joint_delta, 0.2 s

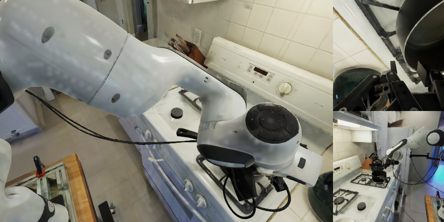R joints -11 21 -15 -110 32 156 -24, 666 -303 147, 48 -8 -87, 38 92 13, 36. Camera 277 -335 634, 39 60 -70, 84 -54 0

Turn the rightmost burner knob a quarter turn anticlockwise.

R501351505318619476580500
